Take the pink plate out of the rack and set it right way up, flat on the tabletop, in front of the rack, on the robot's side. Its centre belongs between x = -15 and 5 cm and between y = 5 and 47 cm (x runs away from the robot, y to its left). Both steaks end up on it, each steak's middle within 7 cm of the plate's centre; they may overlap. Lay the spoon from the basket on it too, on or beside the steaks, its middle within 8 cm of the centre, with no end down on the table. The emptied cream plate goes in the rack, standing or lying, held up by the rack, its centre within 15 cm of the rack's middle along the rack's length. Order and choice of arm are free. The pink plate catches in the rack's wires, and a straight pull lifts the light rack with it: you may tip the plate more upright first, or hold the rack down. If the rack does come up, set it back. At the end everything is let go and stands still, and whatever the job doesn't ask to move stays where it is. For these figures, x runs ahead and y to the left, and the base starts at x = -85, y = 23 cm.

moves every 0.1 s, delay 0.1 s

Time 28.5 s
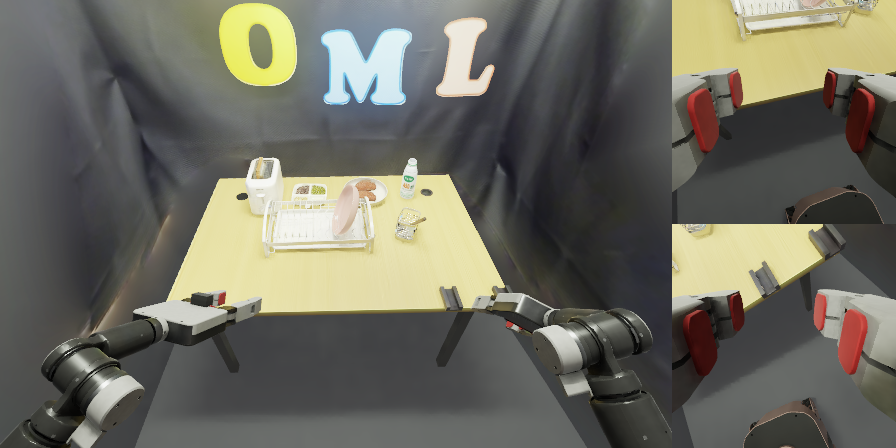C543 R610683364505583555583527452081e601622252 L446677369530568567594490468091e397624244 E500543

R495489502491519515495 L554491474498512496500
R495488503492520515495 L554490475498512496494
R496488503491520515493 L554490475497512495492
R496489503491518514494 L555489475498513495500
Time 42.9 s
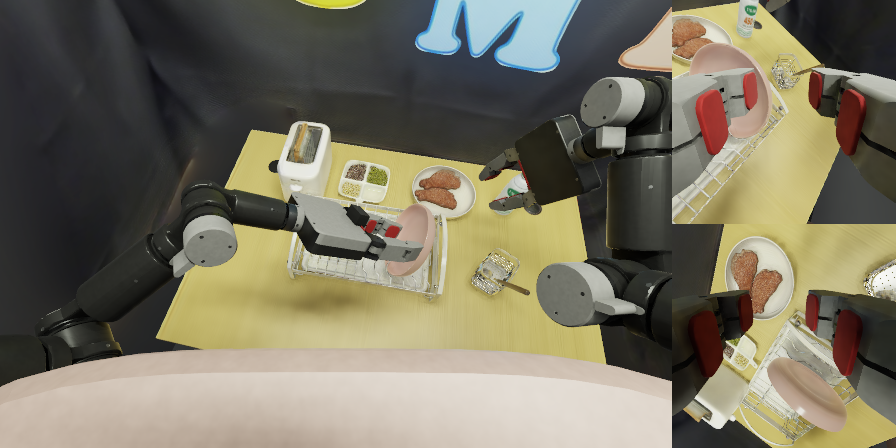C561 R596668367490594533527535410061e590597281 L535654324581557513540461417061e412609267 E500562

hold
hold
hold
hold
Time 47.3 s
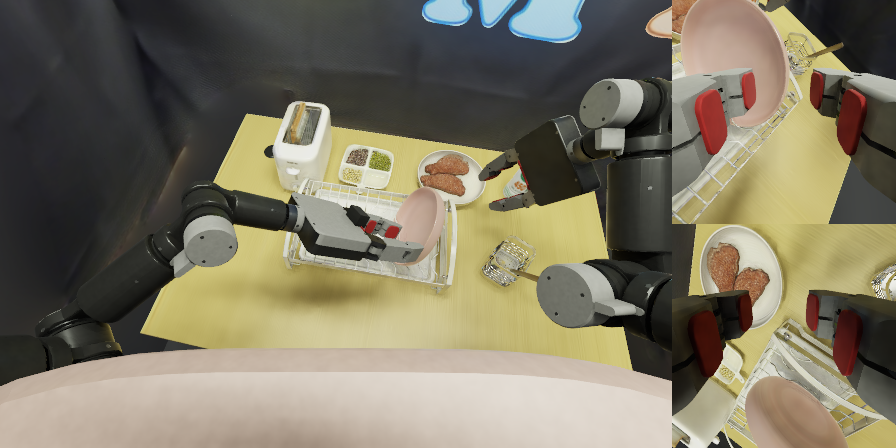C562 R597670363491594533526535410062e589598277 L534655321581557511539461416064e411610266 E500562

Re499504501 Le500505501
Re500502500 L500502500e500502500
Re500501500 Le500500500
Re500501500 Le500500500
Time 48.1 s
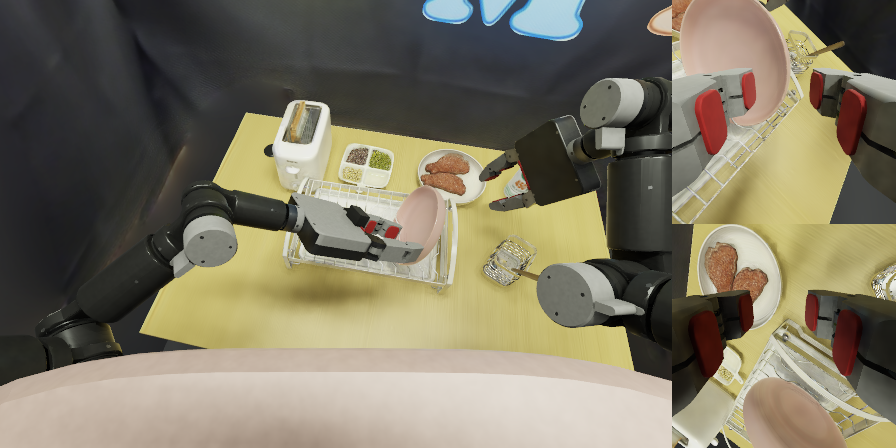C561 R600670362490594533526534410061e593598276 L537656320581557511539461417063e414610264 E500562

hold
hold
hold
hold
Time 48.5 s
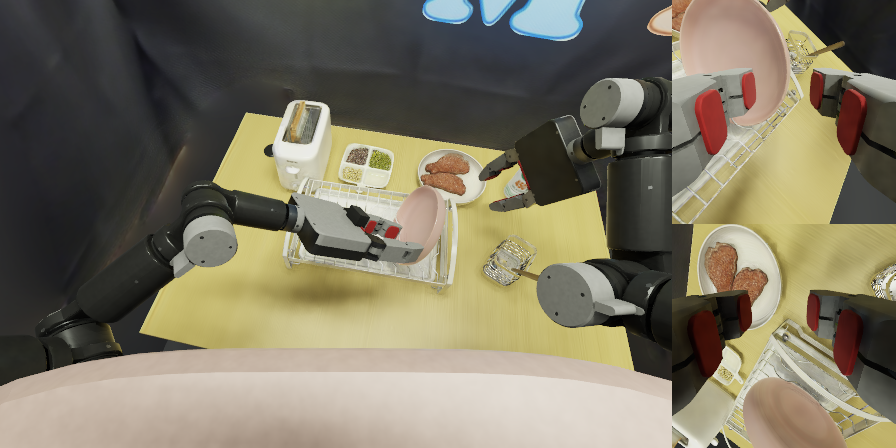C561 R600670362490594533526534410063e593598276 L537656320581557511539461417064e414610264 E500562

hold
hold
hold
hold
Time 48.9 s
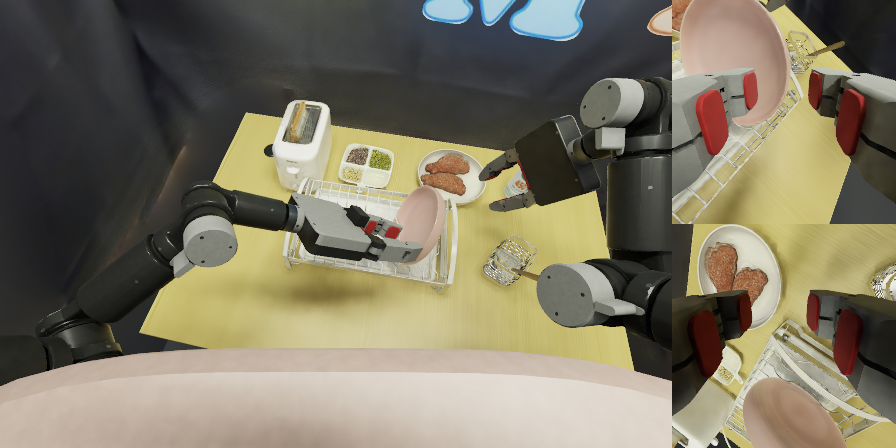C561 R600670362490594533526534410064e593598276 L537656320581557511539461417061e414610264 E500562

hold
hold
hold
hold
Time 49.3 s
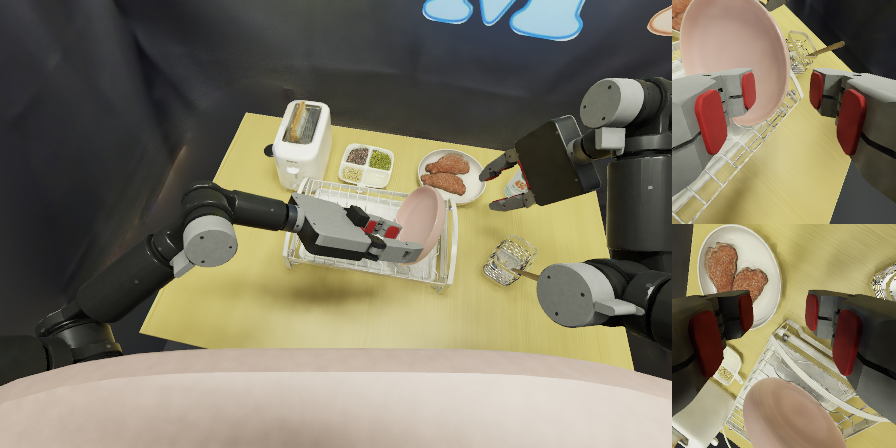C561 R600670362490594533526534410061e593598276 L537656320581557511539461417063e414610264 E500562

hold
hold
hold
hold
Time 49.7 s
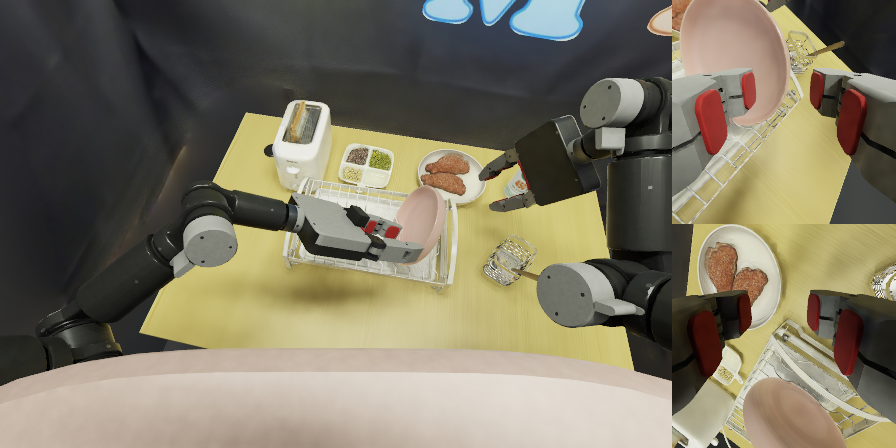C561 R600670362490594533526534410064e593598276 L537656320581557511539461417064e414610264 E500562

hold
hold
hold
hold
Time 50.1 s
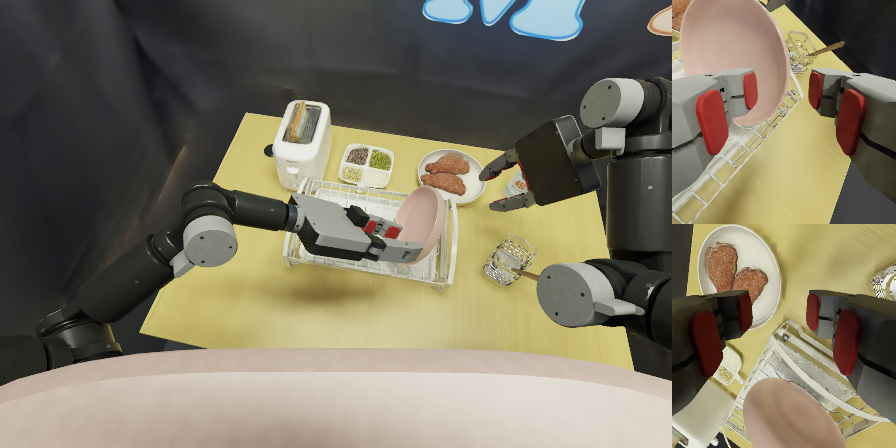C561 R600670362490594533526534410064e593598276 L537656320581557511539461417061e414610264 E500562

hold
hold
hold
hold
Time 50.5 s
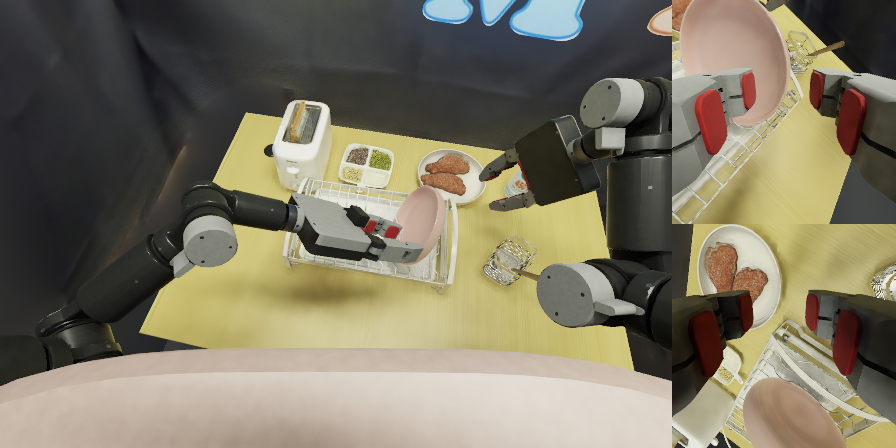C561 R600670362490594533526534410061e593598276 L537656320581557511539461417063e414610264 E500562

hold
hold
hold
hold
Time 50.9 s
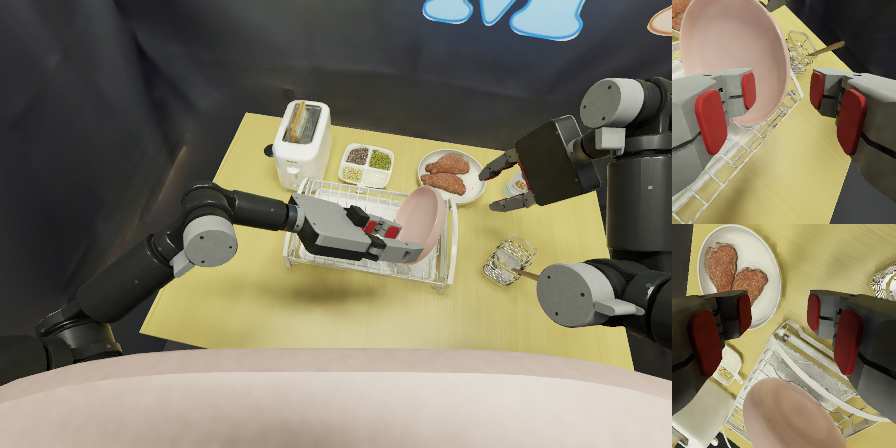C561 R600670362490594533526534410064e593598276 L537656320581557511539461417064e414610264 E500562

hold
hold
hold
hold
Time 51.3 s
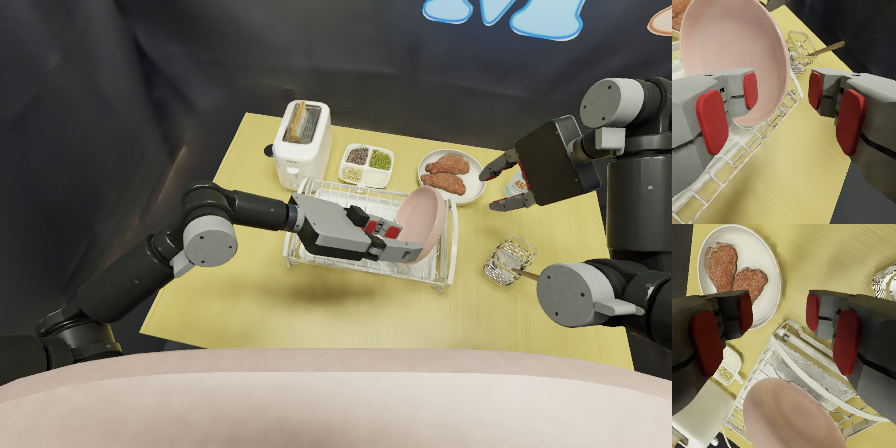C561 R600670362490594533526534410063e593598276 L537656320581557511539461417061e414610264 E500562

hold
hold
hold
hold
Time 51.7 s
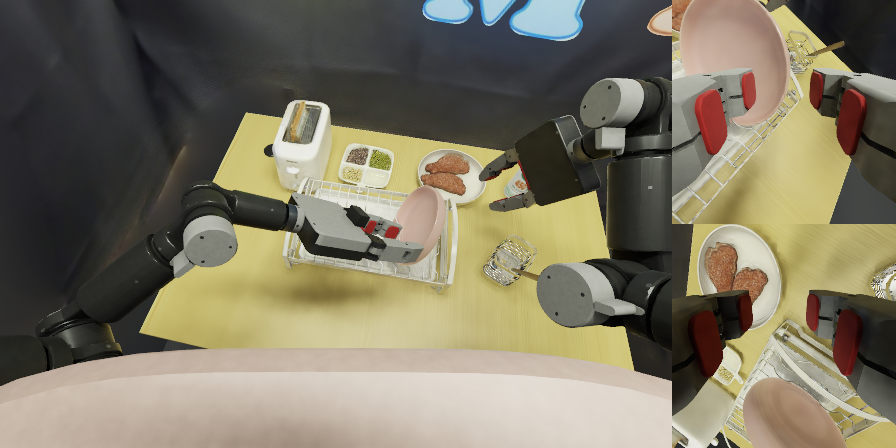C561 R600670362490594533526534410062e593598276 L537656320581557511539461417063e414610264 E500562

hold
R498514505500501500496 L507503500501499502493
R497528511500503500494 L513506499501498504493
R496538513500504500496 L516504498501498503495
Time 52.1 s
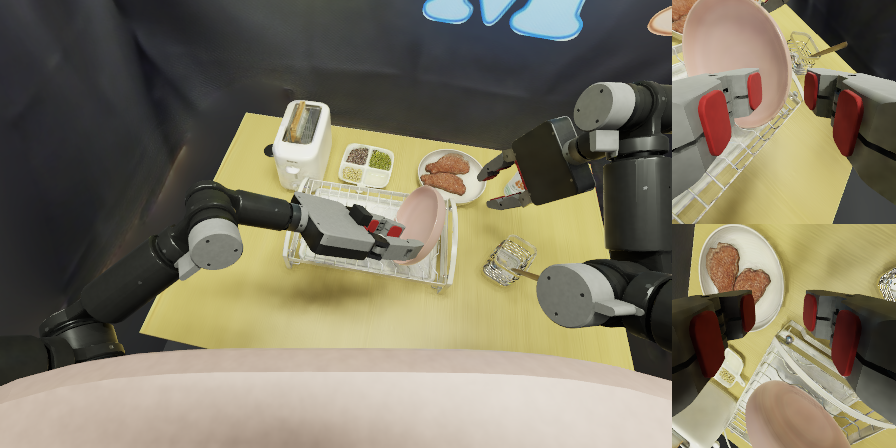C561 R599673364491594534525535410057e593599276 L539656321580559513541463417051e416610264 E500562

R496544514500504500493 L515505498501499503495
R497539511500503500495 L508503498
R497532509500503500500 L503500499
R498518505499502500505
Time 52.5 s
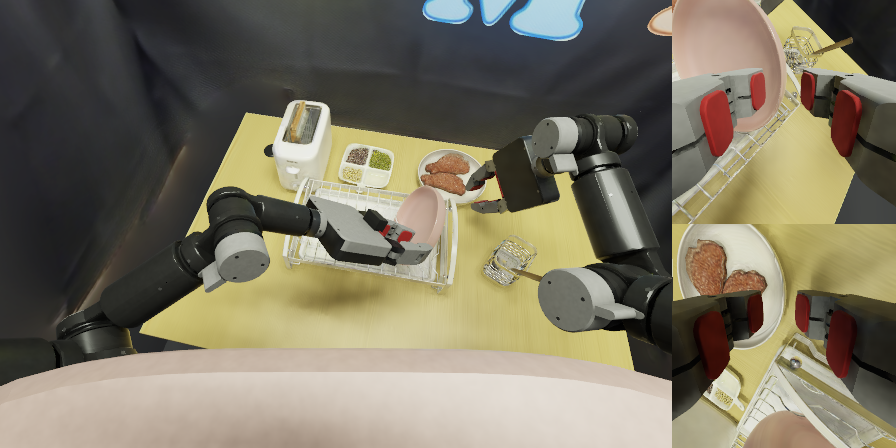C561 R597690370492593535520536409042e594600275 L544658319577562514543465417044e422609263 E500562

R500505499
hold
hold
hold
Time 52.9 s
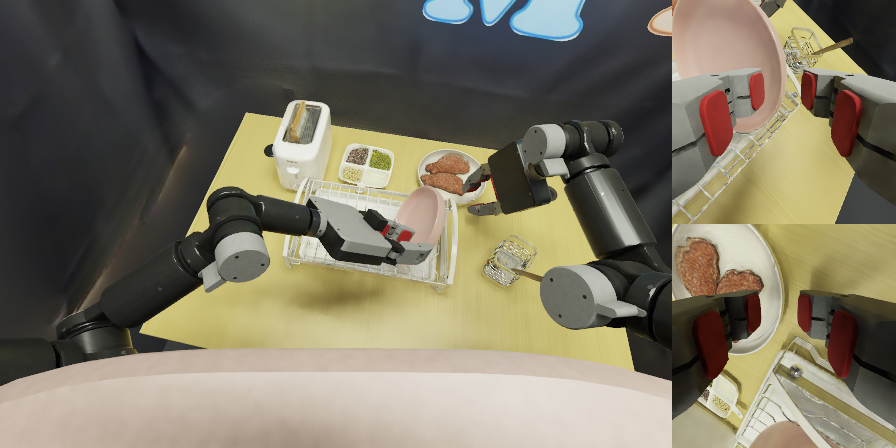C561 R597693371493594534519535408043e594599276 L544658319577562515543465417044e422609263 E500562

hold
hold
hold
hold
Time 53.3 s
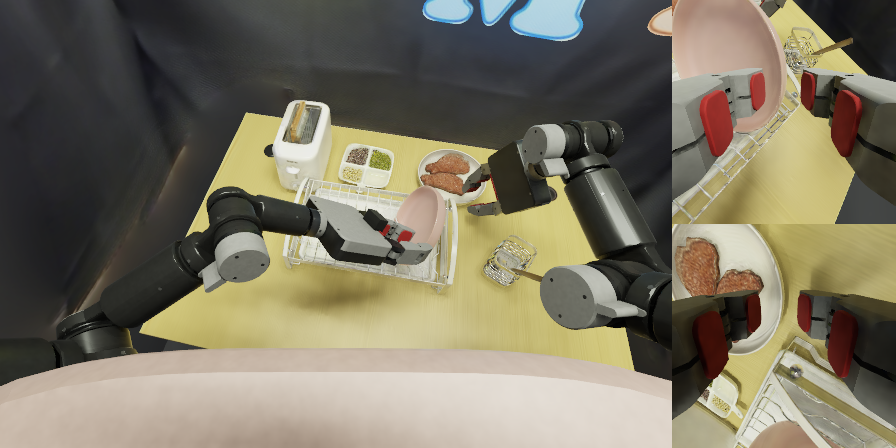C561 R597693371493594534519535408044e594599276 L544658319577562515543465417044e422609263 E500562

hold
hold
hold
hold
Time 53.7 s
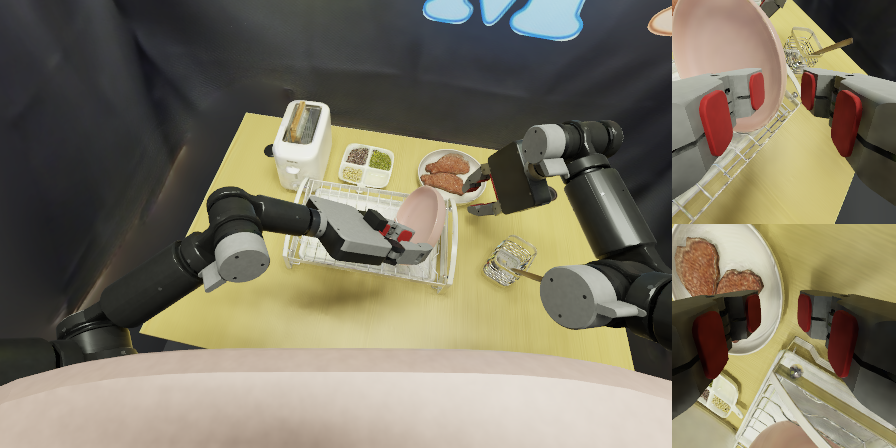C561 R597693371493594534519535408043e594599276 L544658319577562515543465417044e422609263 E500562

hold
hold
hold
hold
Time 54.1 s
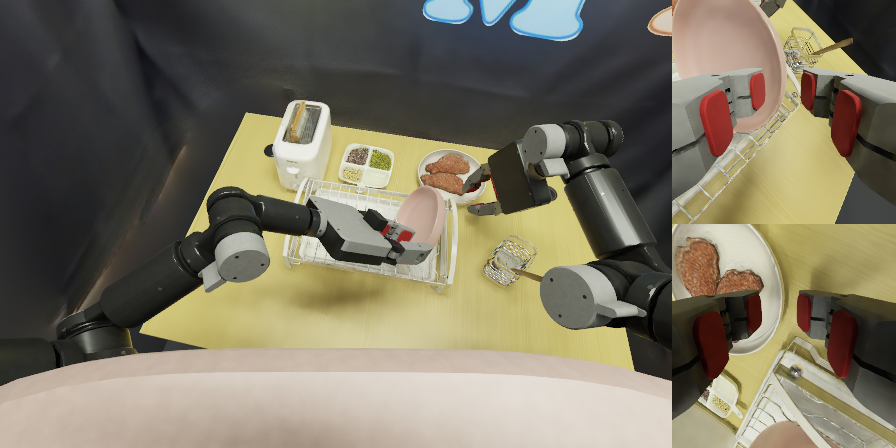C561 R597693371493594534519535408043e594599276 L544658319577562515543465417045e422609263 E500562

hold
hold
hold
R499515506500500500485 L510509502500500501485
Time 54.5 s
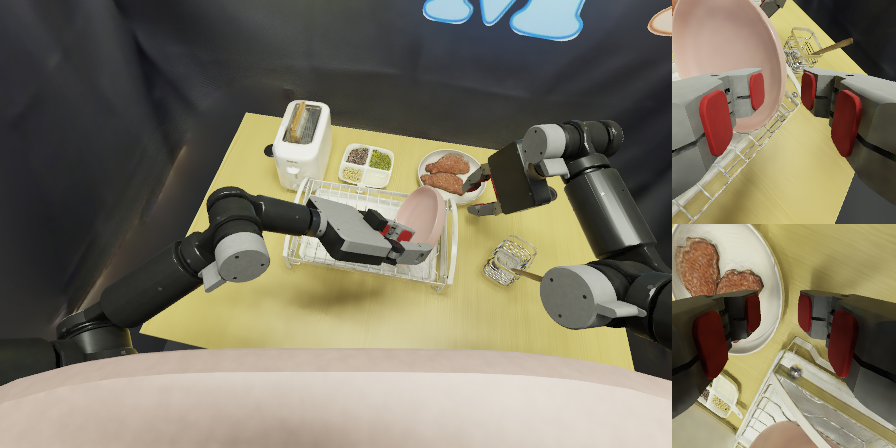C561 R597693371493594534519535408044e595598276 L544658319577562515543465417044e422609263 E500562

R498530512500500500485 L521518505500501501487
R499528507 L520517504
R501519505 L515513503
R500515506500500500496 L513511502500500501496
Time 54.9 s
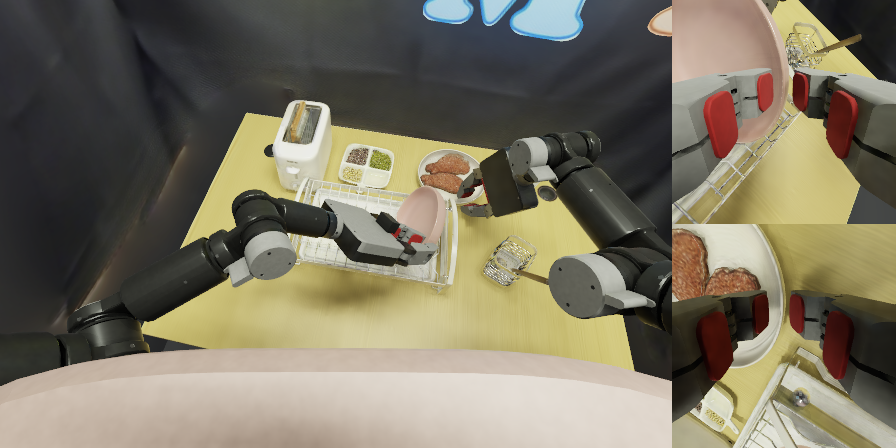C561 R596703374493594534519535408029e597595280 L551664321577562514543465417029e427605265 E500562

R500514504500500500494 L512509502500500501494
R500509503500500500487 L507504501500500500487e501495507
R501506502500500500486 L501501500500500500486e496498506
R500504501
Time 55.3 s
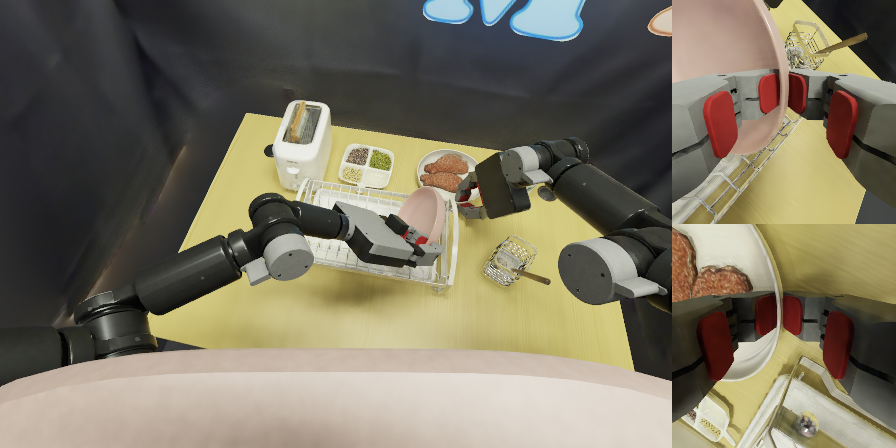C561 R595708376492594534519535408008e599590284 L555667322576563514544465417010e430603267 E500562

R500503500
R500502500500500500506
R501500501500500500505e500495503 L500501500500500500505
Re500496503
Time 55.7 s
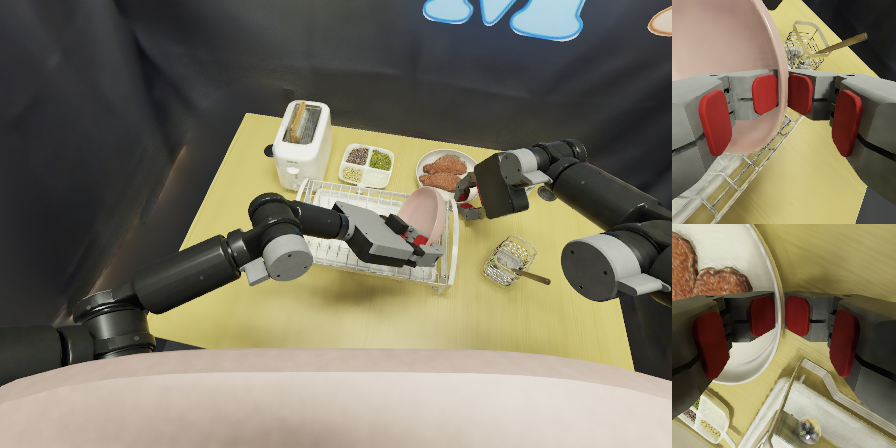C561 R596708377492594535519535408008e599588285 L555667322577563514543466417008e430603267 E500562

hold
hold
hold
R498499502505499501500 L493497502499500494500
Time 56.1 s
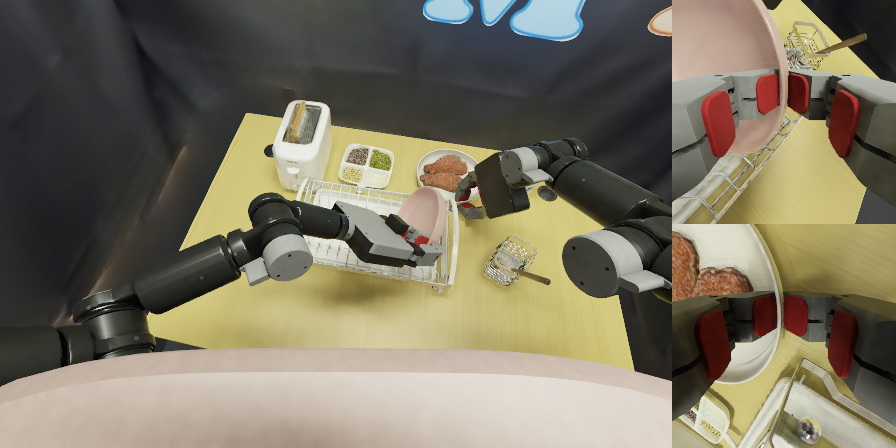C561 R596708377492594535519535408007e599588285 L555667322577563514543466417009e429603267 E500562

R500499502505500501500 L493497502499500494500
R501500501507502502500 L490499502498500493500
R499496505515500503500 L485494503497500486500
R498496506518500504500 L478493505496499483500
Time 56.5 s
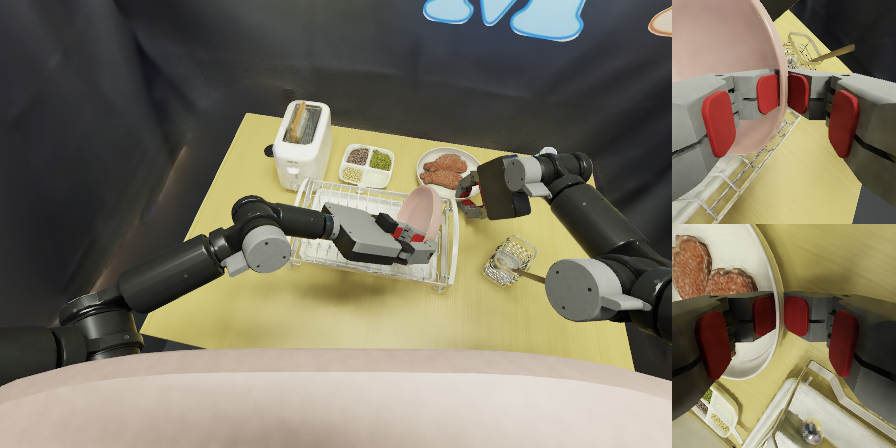C561 R596706379490588546518547414007e595600274 L552664322584553512538459417009e422606267 E500562

R498490502517501504500 L477493505496499483500
R498482501517501504500 L478493506496499483500
R498476501514500503500 L485487506497499488500
R499475499510500503500 L491483505498499494500
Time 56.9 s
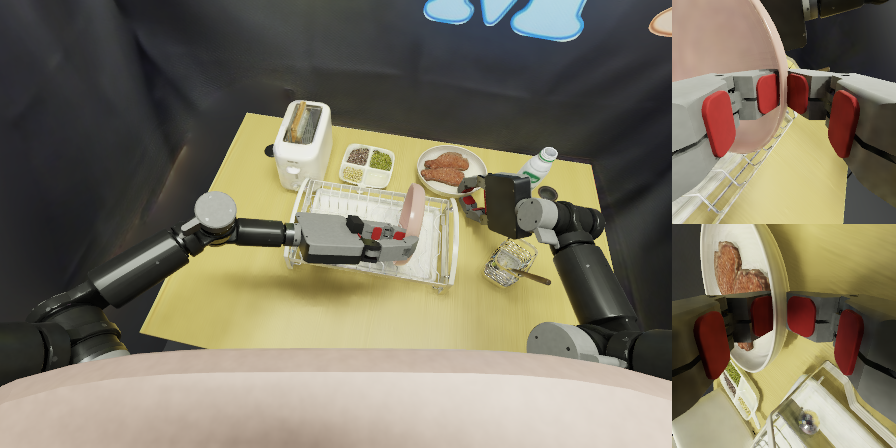C561 R596700381487573567515568429007e591613256 L543661324594532510527446420010e412608267 E500562

R500469500505500502500 L496474502
R500466499 L499468501
R499466502 L500467499
R499468502 L500466499
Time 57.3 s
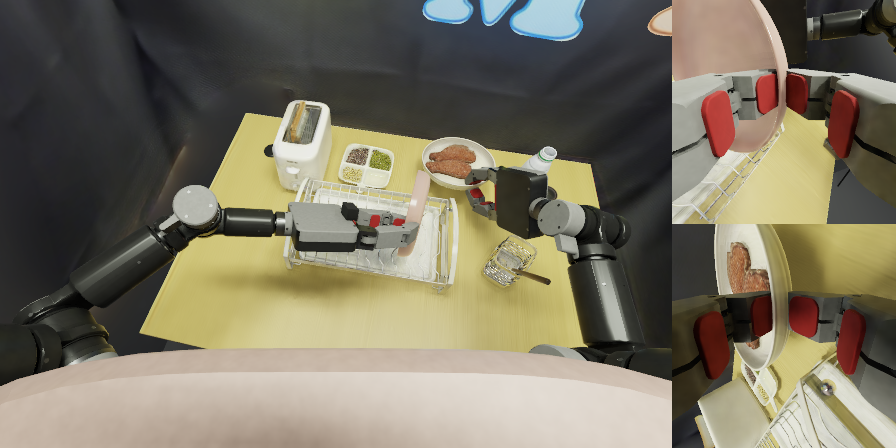C561 R596687380485569571514573433007e590615250 L541648325596527510525444421009e407609267 E500562

R499482501e502501499 L500482499
R499495502e504502498 L500497499
hold
hold
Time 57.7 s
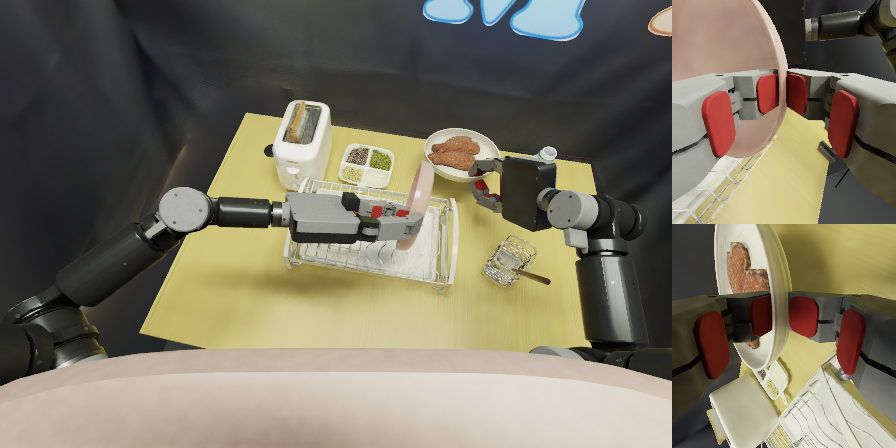C561 R596680381485568572513573433007e589615250 L541641325596527510525444421010e404609268 E500562

hold
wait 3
R498484499 L495502497504503501500
R497468497 L490503494509507502500
R496459498 L483505492515511504500
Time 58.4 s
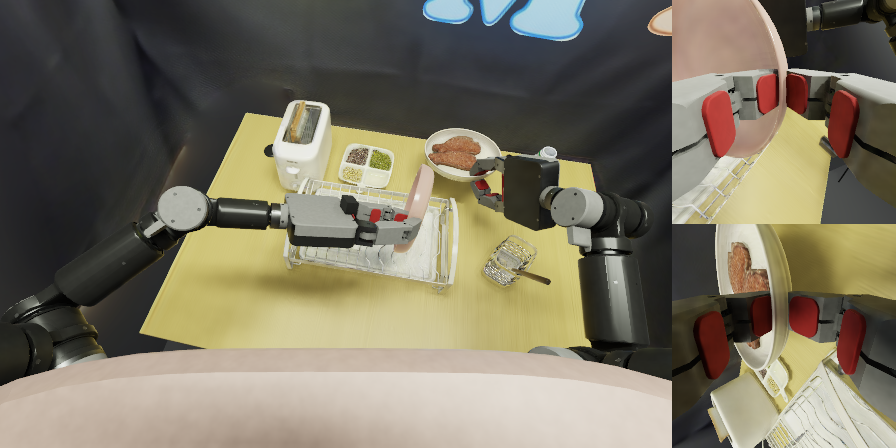C561 R595676380485569571514573433007e589615251 L540643323596528508522449417010e403608268 E500562

R495456497 L479506490519513505500
R489456494501496500500e507499508 L477507489521514506500
R483457491501492500500e515500509 L476507488522516506500
R475473486501485499500 L475507488522516506500
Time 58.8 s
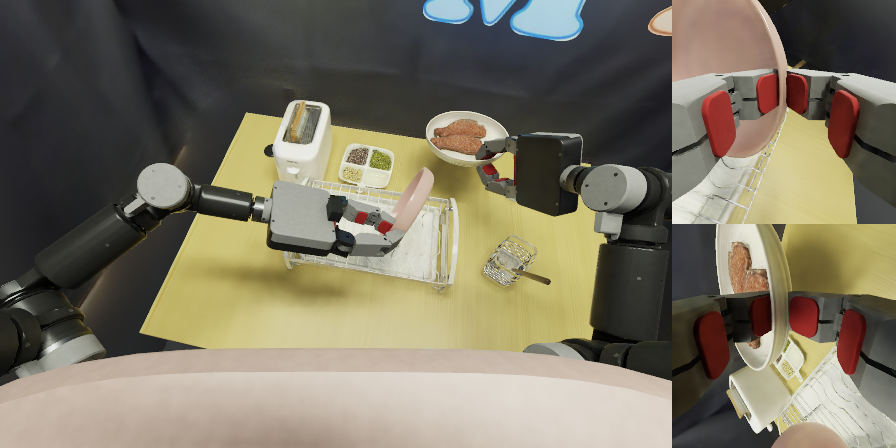C561 R591657377482568571516573434007e589613254 L531645318594535497506477403010e398605273 E500562

R467488482501480500500 L475507488522515506500
R466497480500479500500 L476507487522516506500
R466501480500478499500 L476507487522516507500
R466502480500478499500 L476507488522516507500
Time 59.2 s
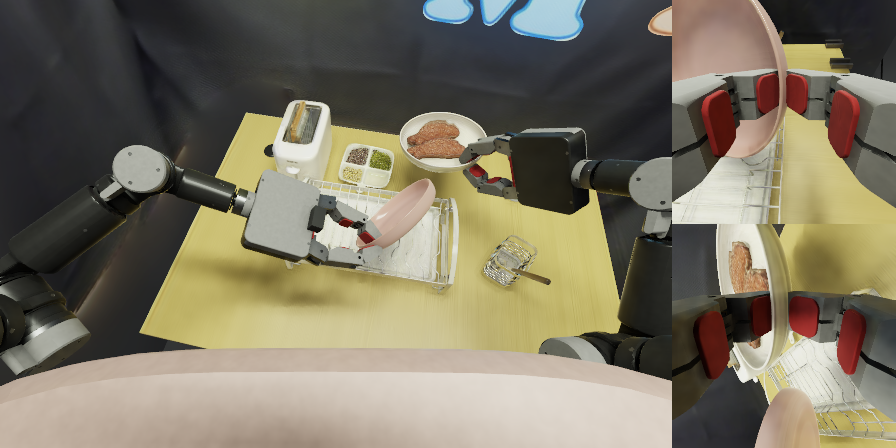C561 R576652369461568562535574442007e597613257 L520648312588546488482511402010e393601276 E500562

R466502480500478500500 L476508487522516506500
R465502480500478500500 L475508487522516506500
R466503481500478500500 L475508486522516506500
R465503481500477500500 L476508486522516506500e487502495
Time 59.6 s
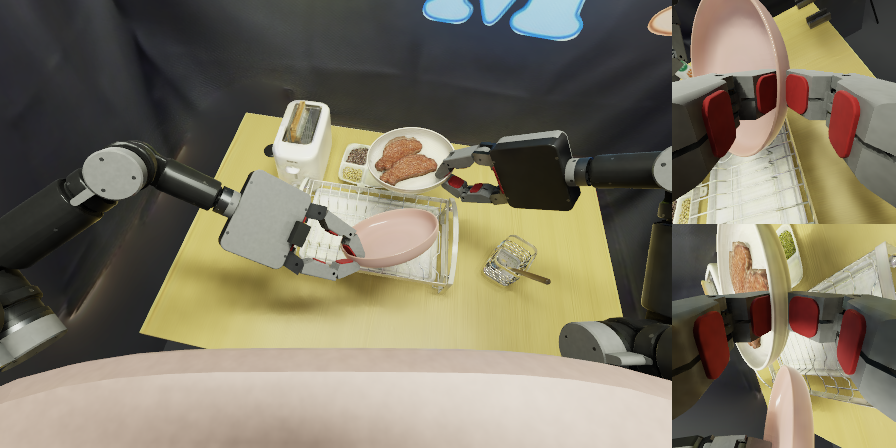C561 R560653360442568546553574458007e606610261 L510651306580559486456539419010e387598278 E500562

R465502481500478500500 L475508486522516506500e489504492
R465504481500479500500 L476508486522516506500
R464506481500479500500 L476508485523516506500
R470519486500485500500 L476508485523516506500
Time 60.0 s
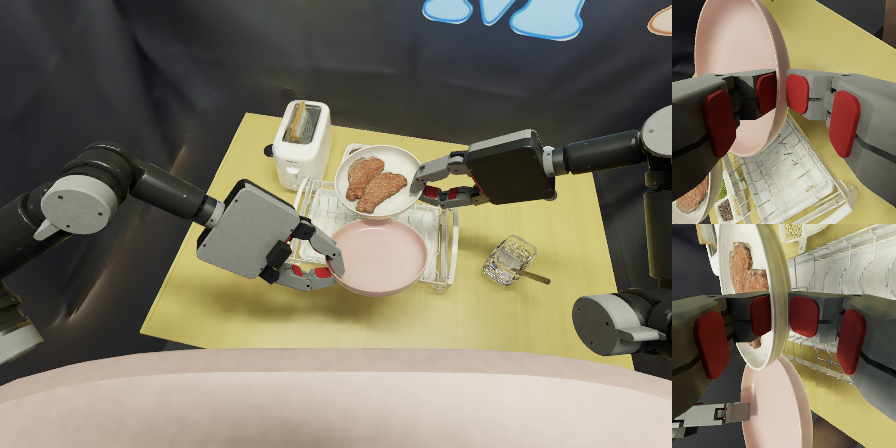C561 R544654351430567524564574479007e609605269 L499654300570570490435558451010e381599275 E500562

R475529491500491500500 L475509485522516507500e494513484
R480534494500496500500 L475519484519514506500e496522473
R485536496 L478527483517512504500
R488532497499499498500e502502499 L480539484511508503500
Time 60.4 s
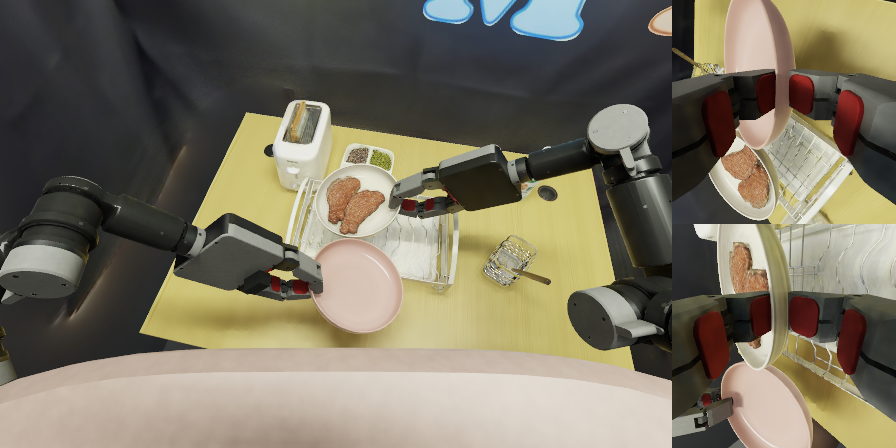C561 R534666348428567516566574487007e607602273 L488661294562578500422561488010e377604267 E500562

R490529497498499495500e503499502 L484547485504504502500e494522458
R496523498498500490500 L486549488e500521458
R499517499498500487500 L490547489
R498514500498499486500 L489545491
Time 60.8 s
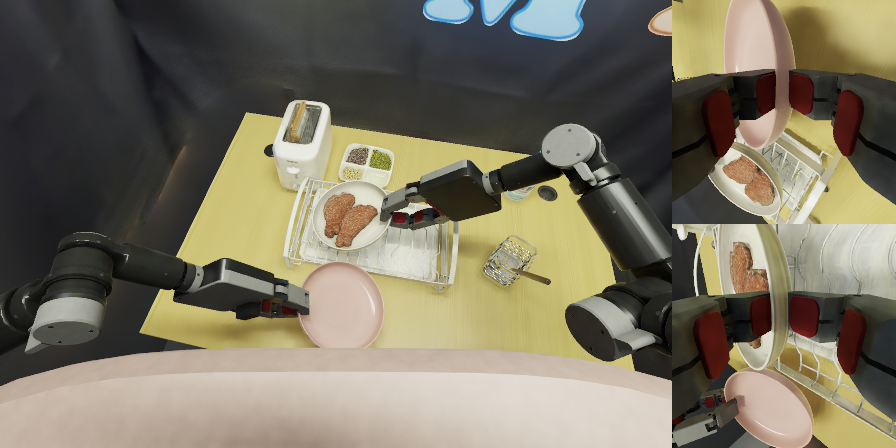C561 R531679347436575514574566485006e604602274 L481680289560580502420560498010e373611252 E500562

R498514500497500485500 L489544492500500502500
R498513500497500486500 L493534495500500507500e521513487
R498511500498499488500 L497524497499500511500e535516495
R499505501499499494522 L504517499499499510500
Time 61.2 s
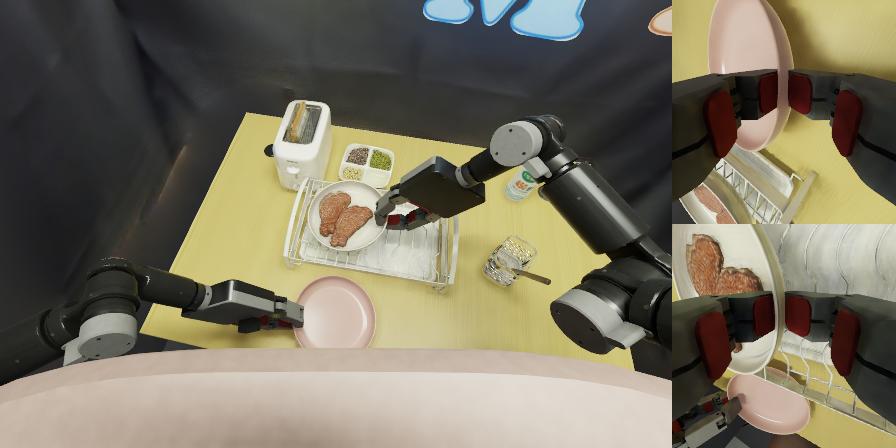C561 R530684347453588510586548482006e597598279 L477697286554584502416554498010e377615245 E500562

R498501500500499499522 L503516500499499511500
R507484499500500500505 L502515500500500511500
R515468497 L503514501500501510500e542508498
R509475490502509501494 L502505500500500506518e534508489
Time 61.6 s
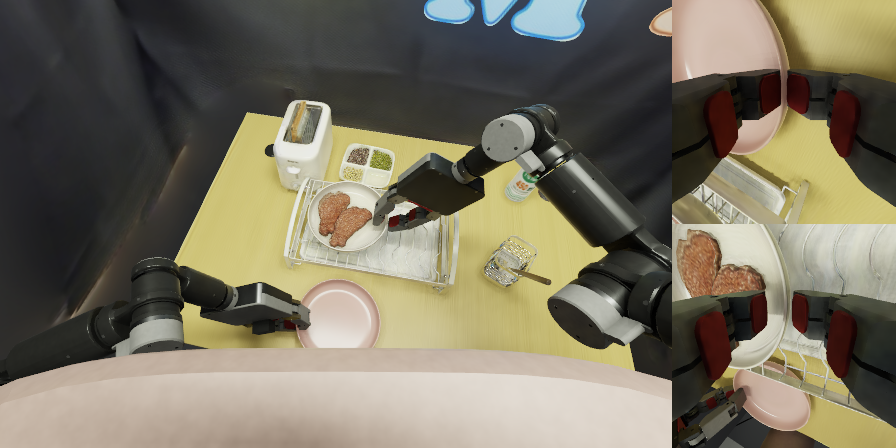C561 R532681346456589509588545482028e595597279 L477704286539592502408539497010e390618247 E500562

R500486483502518502500 L502494500500499500518
R491495474502523504495 L494481500
R486501472503526504500 L488469501499499500500e507502496
R483503468502527504496 L494466509495489497500e515502496
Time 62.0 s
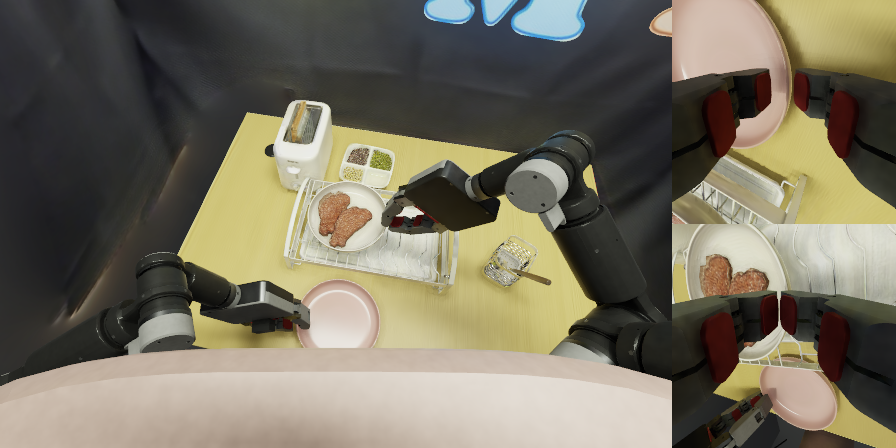C561 R532674340458587526577549459014e593610263 L475700286535593501407535497028e397620245 E500562

R484503469502527505500 L503465517492480493500
R485504472502524505500 L503465522491477493500
R488505474501521503500e483506450 L504464524490474492500
R491517484500512502500e497503469 L506463524490474491500
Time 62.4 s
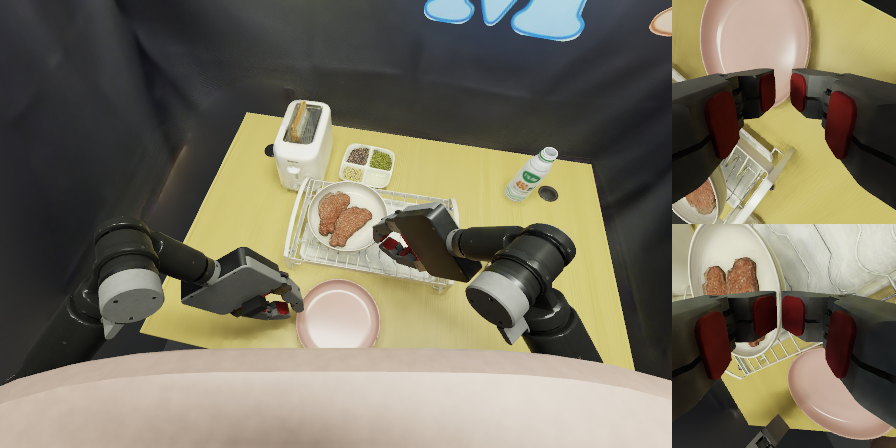C561 R527675329468584544552554434008e583619237 L475685293543590501415541466023e403619246 E500562

R494529493500504501500 L505464524490474492500
R498523501 L506469526490474492508
R496514505 L509474526490474492506
R497506505 L511483528489474492513
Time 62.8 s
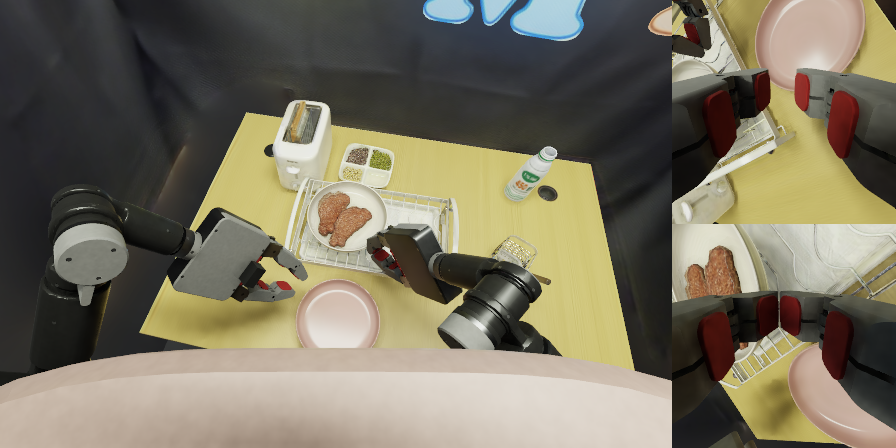C561 R524684326470583546546555431008e582620229 L478670304552585507442541429030e411617249 E500562

R500501502 L514491529489474492515
L515497529490474492518
L516499530490474492517e506499498
L516500529489474492518e502500500
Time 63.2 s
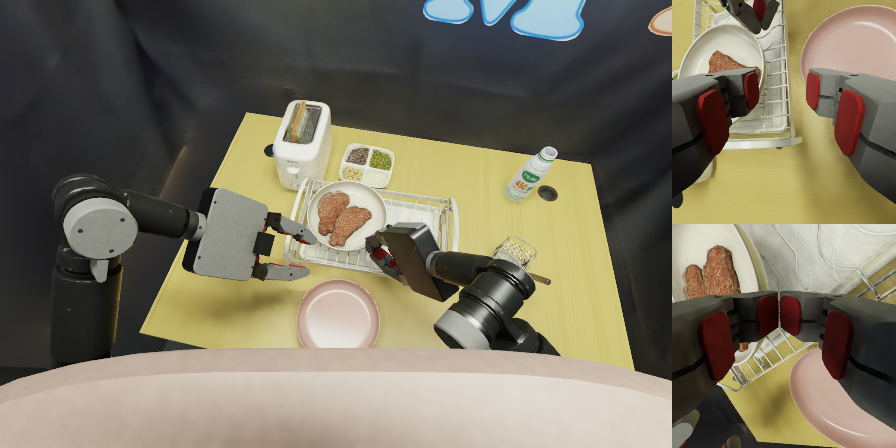C561 R524685327470583546546555430008e582620230 L484666317558579517481533407058e420615250 E500562

Re505501504 L514500529490475492516
Re505501504 L515499529489474492519
L516500529489474492515e509497501
L515499527490477492516e502499502
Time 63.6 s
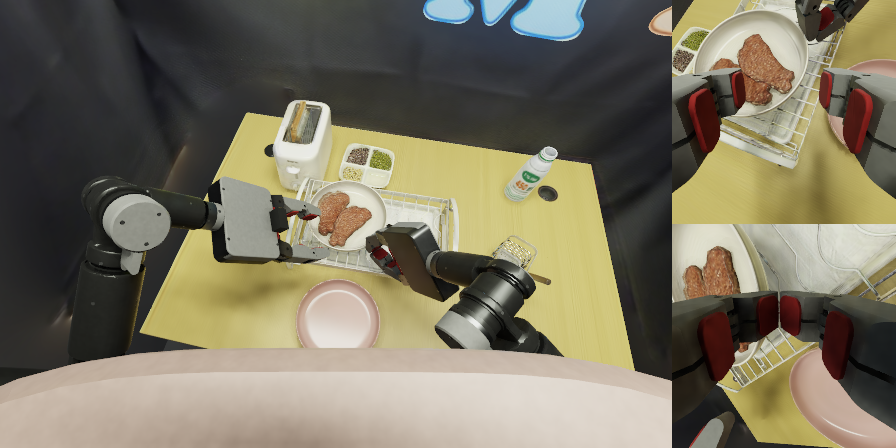C561 R524685328470583546546555430008e583620231 L490665331559576527524516404087e425614249 E500562

L512501524491479494512
L510500519493483495510
L509499512495488496506e497500504
L505500506497494498500e490503505
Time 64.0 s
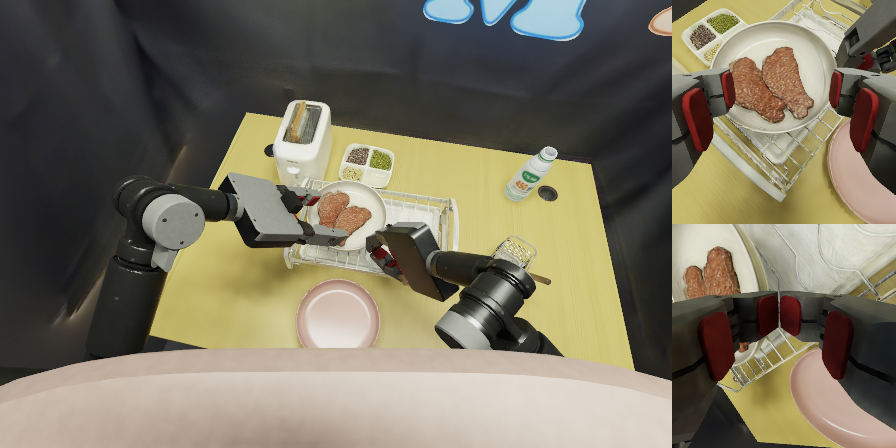C561 R524685328470583546546555430008e583620231 L495665340557574535552501414106e428612249 E500562

hold
hold
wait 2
L513507508501505499494
L527514515501510498494
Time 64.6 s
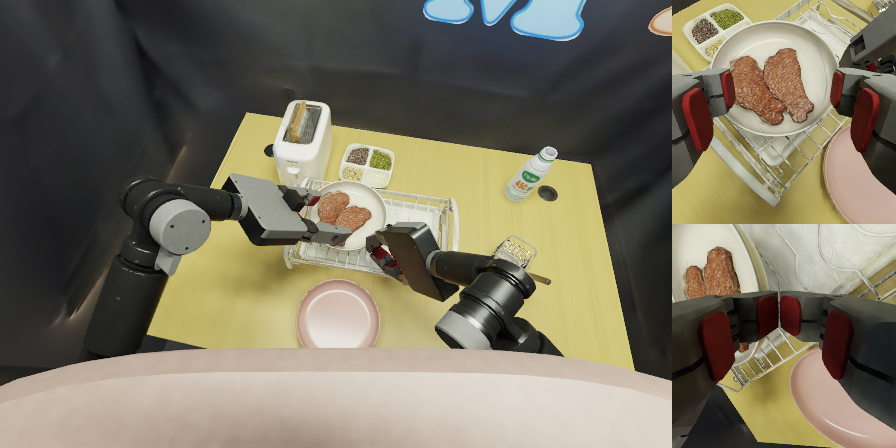C561 R524685328470583546546555430008e583620231 L497666342557574535553499415103e425612252 E500562

L534518521501513498488e478484545
L539519524502515497489e479472556
L528519521502512498496
L521518516500509499500
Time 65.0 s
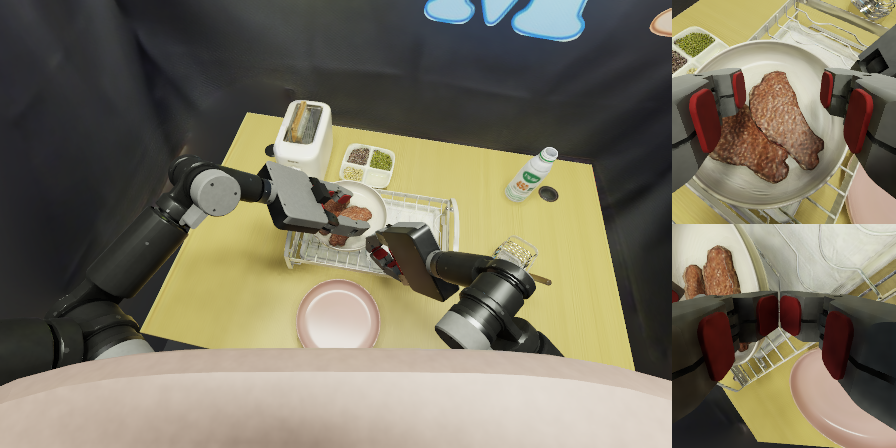C561 R524685328470583546546555430008e583620231 L513674350566571524534500406082e420604269 E500562

L512512509500505499500
L502508505
L501510501
L501511500e496495506
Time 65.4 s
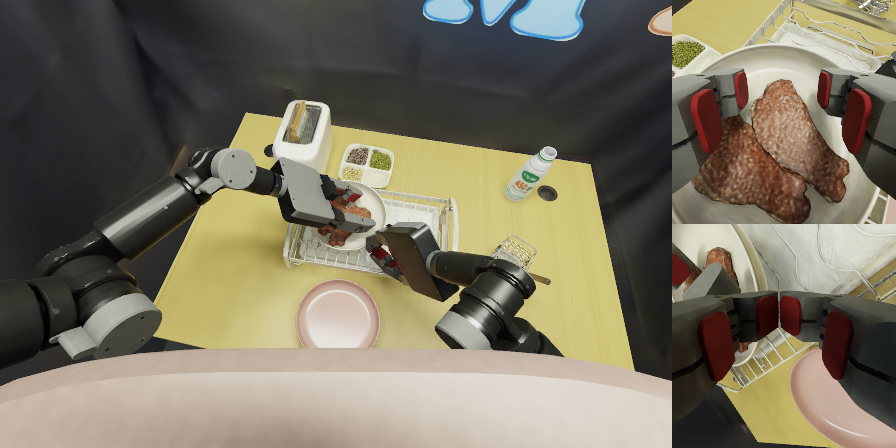C561 R524685328470583546546555430008e583620231 L517680353569570520528500404081e421594279 E500562

L502509498e496498504
L501509496
L505505491500500501494
L507502488
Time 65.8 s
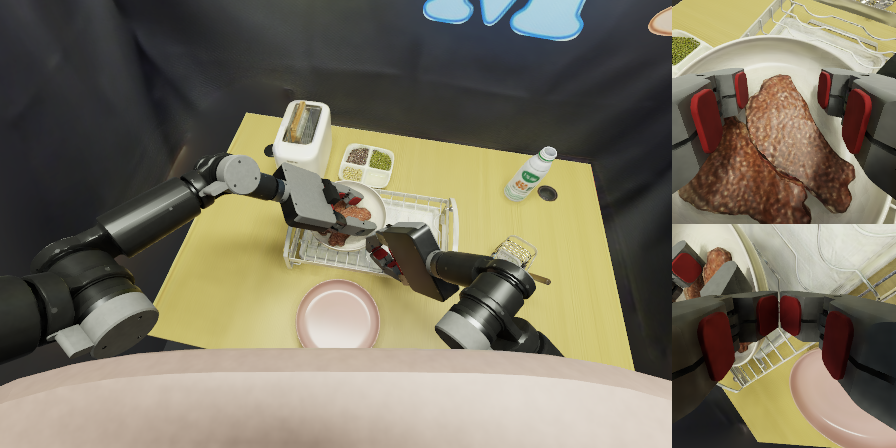C561 R524685328470583546546555430008e583620231 L518683352569570521529500404076e421594280 E500562

L506493490
L503483494e488510496
L485478493500494500509e474524485
L466476491499490502511
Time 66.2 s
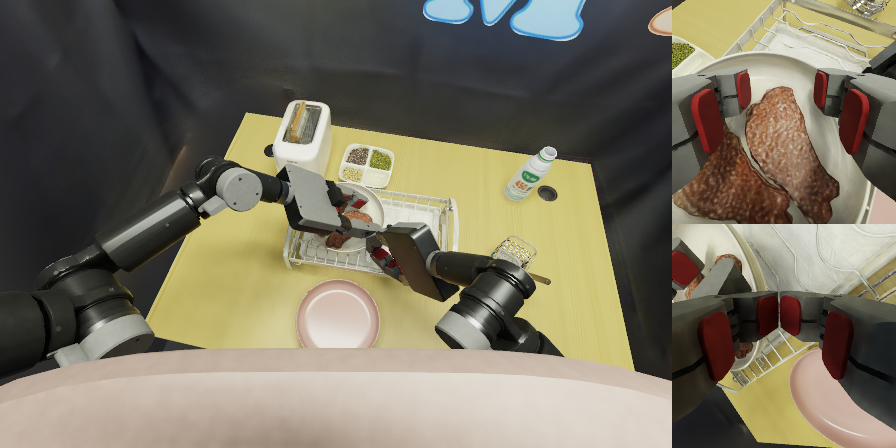C561 R524685327470583546546555430008e583620231 L519678349568570522531500405077e418600275 E500562

L457479487499488503516
L455480486499486503516
L461483487499488502514
L468486489499490502510
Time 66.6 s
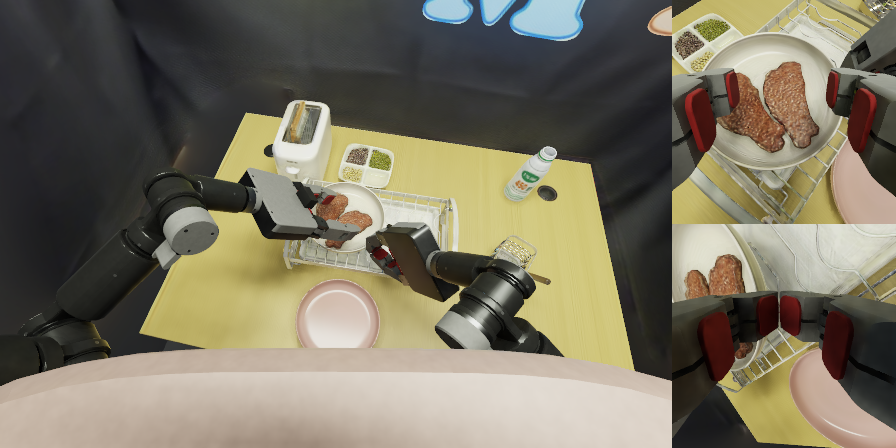C561 R524685327470583546546555430008e583620231 L501668344560573533548500412101e408612263 E500562

L483493495499495501500
L497499498
hold
hold
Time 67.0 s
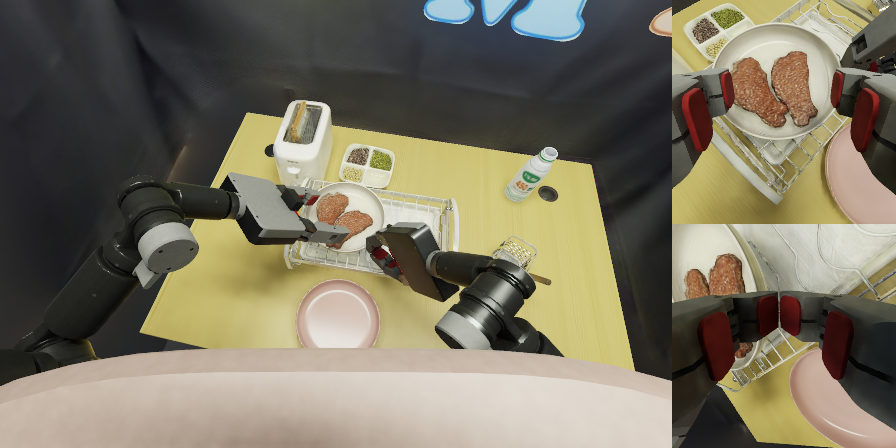C561 R524685327470583546546555430008e583620231 L495666342557574535554499416106e407614259 E500562

hold
L514507505501505499492
L528514510501510498492
L535518514500513497489
L539519517501515497489
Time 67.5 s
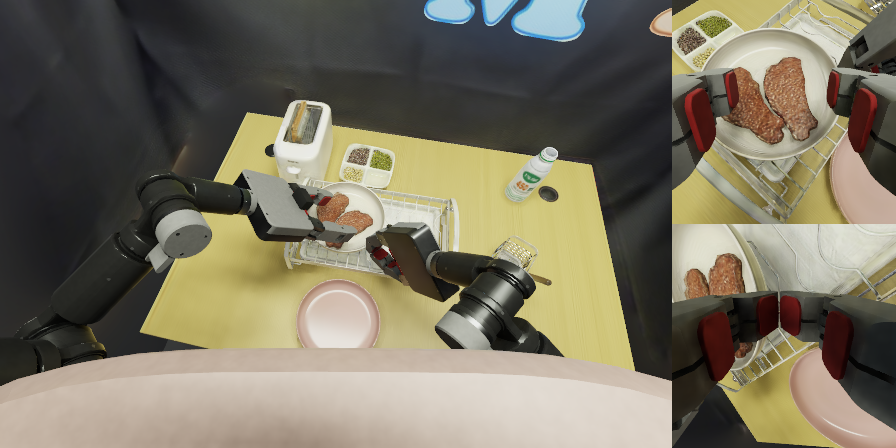C561 R524685327470583546546555430008e583620231 L503670344562573530544499410094e408611264 E500562

L530517514501511498495
L522515510500508498495
L512512506500504499500
L503509503
